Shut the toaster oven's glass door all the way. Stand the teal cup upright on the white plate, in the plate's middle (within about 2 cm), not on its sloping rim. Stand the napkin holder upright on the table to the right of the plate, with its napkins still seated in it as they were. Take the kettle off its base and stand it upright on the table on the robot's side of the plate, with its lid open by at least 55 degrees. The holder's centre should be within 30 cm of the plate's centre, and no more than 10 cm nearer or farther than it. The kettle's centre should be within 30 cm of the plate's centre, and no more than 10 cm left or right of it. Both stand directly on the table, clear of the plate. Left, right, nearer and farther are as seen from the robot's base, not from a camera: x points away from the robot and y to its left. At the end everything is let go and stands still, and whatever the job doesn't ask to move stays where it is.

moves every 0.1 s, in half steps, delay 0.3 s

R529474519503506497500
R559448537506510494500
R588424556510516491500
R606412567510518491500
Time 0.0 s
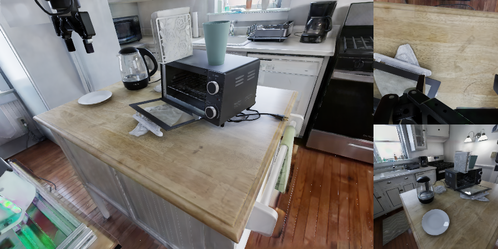C533 R417527397497600497413499550087e358440297

R615412570510520491500
R617412572508520490500
R617414572506520489500
R617412572506520489500
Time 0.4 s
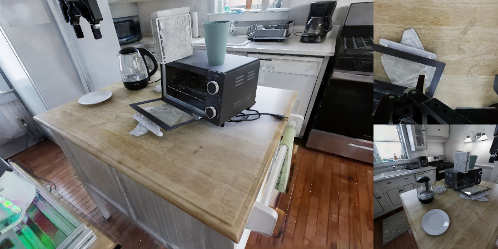C533 R426517403501600504416499555087e360439301

R617414571506520489500
R619416571506522489500
R611428564505520491500
R604440560503518492500
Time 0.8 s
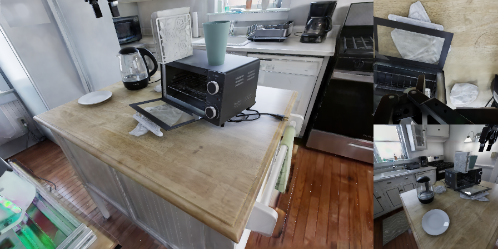C533 R443503415507599511422499562087e367437311

R594450552503516492500
R592460551500516494500
R592468551502514494500
R589472550502514494500
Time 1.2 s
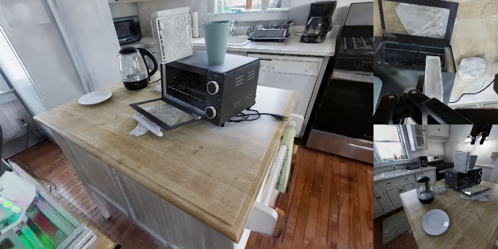C533 R456495423512598514426499568087e373436319

R572480538499512496500
R565484533499510496500
R556486528499508496500
R553486525499508496500
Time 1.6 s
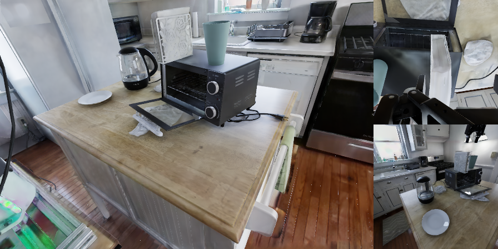C533 R468491431515597516431499572087e380437328

R548488521499508496500
R543488517499508496500
R538488513499506496500
R534488512499506496500
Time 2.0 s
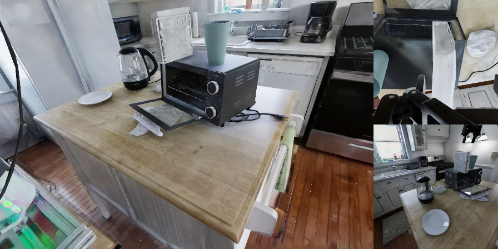C533 R474490435516597517432499574087e385438333

R535490510499506496500
R533490509499506496500
R533490509499506496500
R527490507499506496500
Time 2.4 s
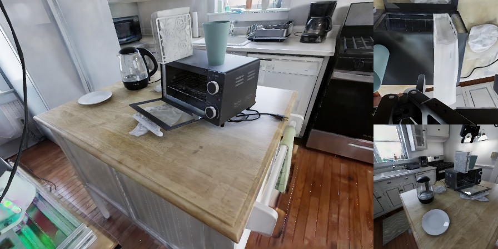C533 R477490437517597517433499574087e387439335

R522490503499504496500
R519492500
R517492500
R517492500
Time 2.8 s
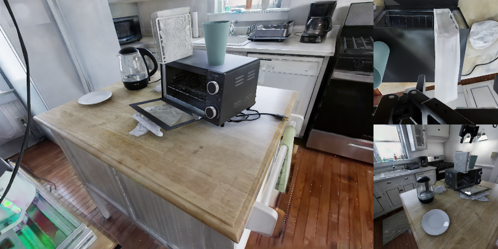C533 R479490438518597517434499575087e388440337

R517492500
R513492500
R508496501
R504498499
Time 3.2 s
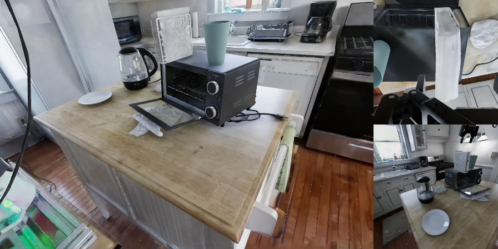C533 R480489438519597517434499575087e388440337

hold
hold
hold
hold
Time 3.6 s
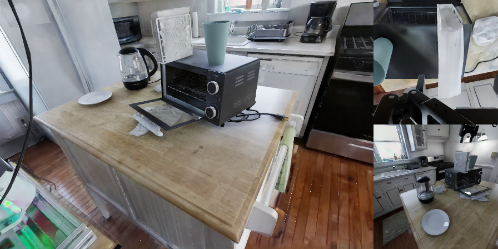C533 R481489438520597517435500576087e389440338

R504526506500498500500
R511554510500494500500
R516578516500494500500
R519594517500492500500
R513572511500492500500
R510564508502492501493
R508554507503494499493
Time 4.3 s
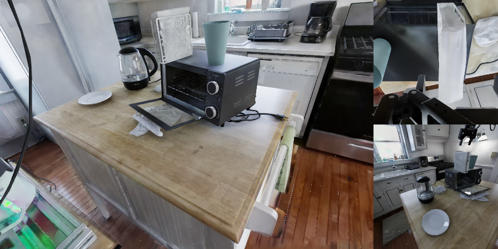C533 R483495440519597516435500576087e390441339

R506550506503494499495
R502538505503494499500
R501534503503494499500
R501530503504494499500
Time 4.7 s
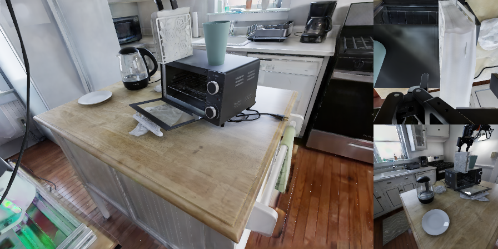C533 R485505442519597515434501575080e392442342

R501530503504494499500
R502528501503494499500
R499528502503494499500
R499526502503494499500
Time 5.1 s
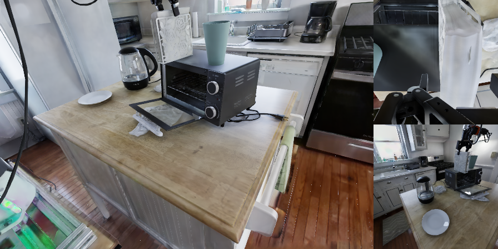C533 R486510443519597516434501575081e393442343

R499524502503494499500
R500522500503494499500
R500516500503494499500
R498512499503494499500
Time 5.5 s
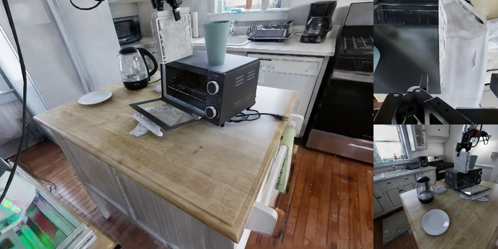C533 R487513443519597516434501575081e394443343

R499508497503494499500
R497506497503494499500
R497506497503494499500
R497506497503494499500
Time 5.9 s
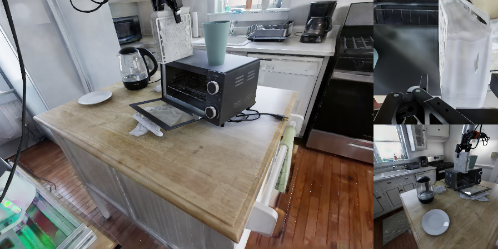C533 R487515444519597516434501575081e394443344

R495504496
R495502496
R493498495
R492494497
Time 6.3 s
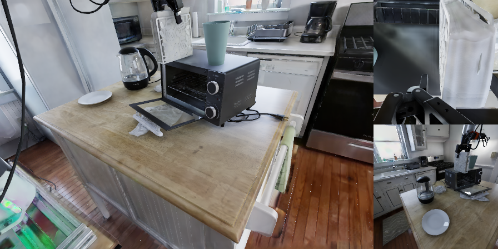C533 R487516444520597516433501574081e394443344

R492494497
R494494500
R496498501
hold
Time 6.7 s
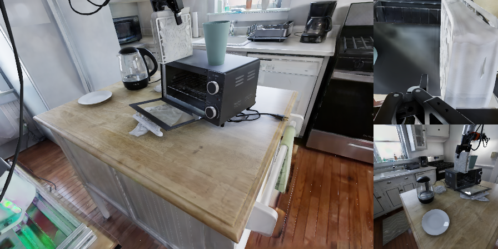C533 R487516443520597517432501573081e394443343

hold
hold
hold
hold
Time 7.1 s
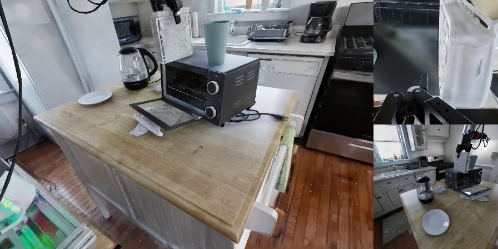C533 R486516443519597517432500573081e393442343

R502502501500500500460
R502500501500500500460
R502500501500500500460
R502500501500500500460
R502500501500500500460
R502500501500500500460
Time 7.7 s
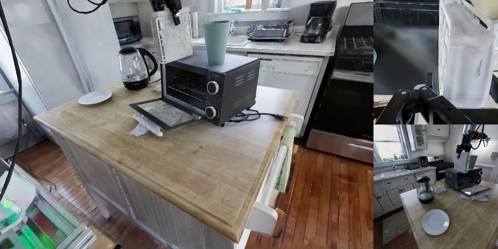C533 R486516443519597517432500573060e393442343

R502500501500500500460
R501500503500500500461
R501500503500500500461
R501500503500500500461
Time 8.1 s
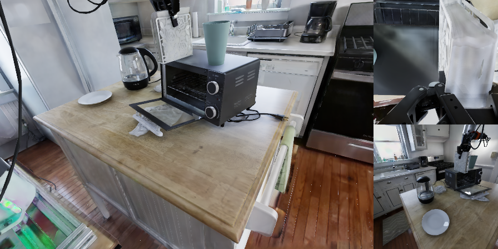C533 R486516443519597517432500573039e393442343

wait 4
R495484502
R489466502
R482448504
R475432504
R476436502
R479446499
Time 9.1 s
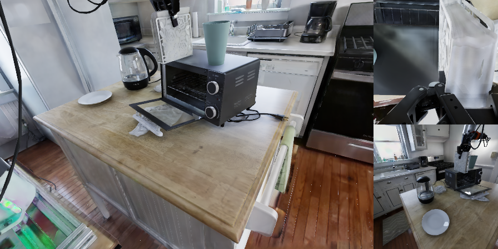C533 R486515443519597517432500573039e393442343

R482460496
R485470495
R487474495
R487474495
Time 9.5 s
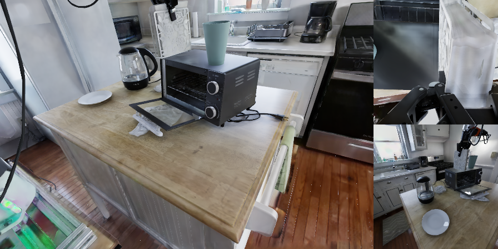C533 R485510444519596518431500573039e393442342

R489476496
R491480497
R494490498
hold
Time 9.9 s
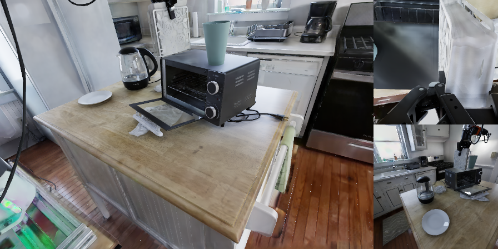C533 R484509444519597518431500573039e392442342

R503504499
R504506499
R504506499
R504506499
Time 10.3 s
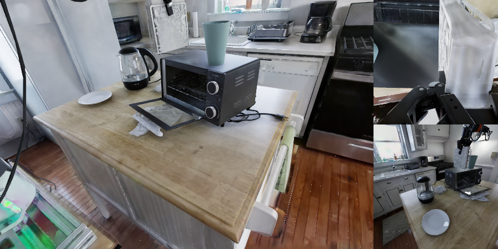C533 R483506444519597518432500573039e392441341

R504506499
R504506499
R504506499
R504504499
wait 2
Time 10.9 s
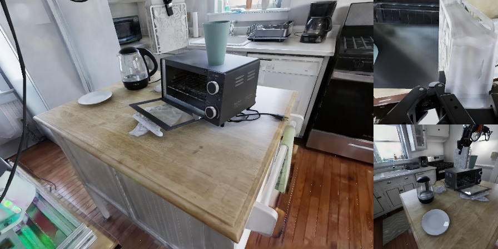C533 R483507444519597518432500573039e392442341

hold
hold
hold
hold
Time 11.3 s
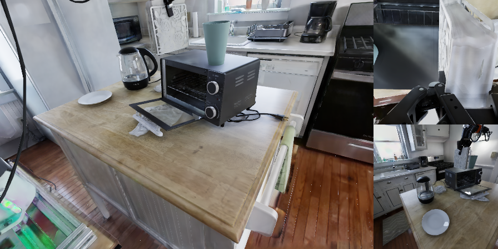C533 R483507444519597517432500573039e392442341

R471498503502502501490
R442496507
R413496508500504500490
R420494504
R413492501
R408492496
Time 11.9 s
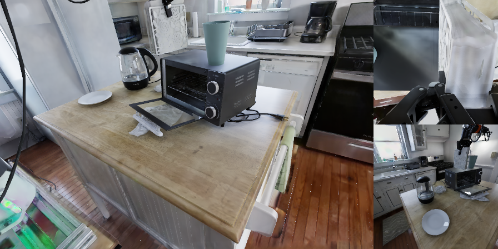C533 R481508444519597517433500574039e391441341

R401494493503502499490
R420496491
R418496493
R415496494503502499490
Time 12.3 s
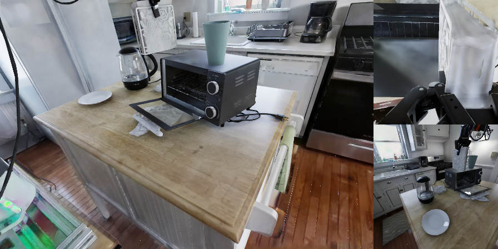C533 R469507447519597516434500575039e387440338

R406498497
R425498497
R420502498503502497490
R418508497
